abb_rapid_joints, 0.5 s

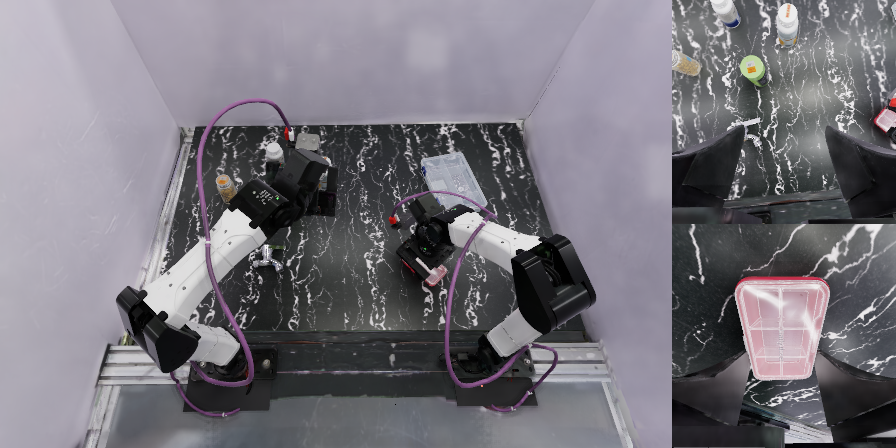R joints 27 92 54 -43 -2 -15, 235 -185 27, 12 10 -99, 68 -73 1, 68. L joints -41 80 85 -52 -26 -24, 303 123 264, 75 -7 -65, -11 -99 -2, 86. Camera -162 48 952, 50 1 -87, -1 -100 -2
T_ROB_R: MoveAbsJ [27.3,91.8,53.7,-42.8,-2.3,-14.8], vmax, fine, tool0;
T_ROB_R: g_MoveTo 68.4;
T_ROB_L: MoveAbsJ [-40.8,79.6,84.7,-51.8,-25.9,-23.5], vmax, fine, tool0;
T_ROB_L: g_MoveTo 86.2;

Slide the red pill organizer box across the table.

T_ROB_R: MoveAbsJ [33.2,106.2,73.4,-51.7,-8.0,-53.1], vmax, fine, tool0;
T_ROB_R: g_MoveTo 62.1;
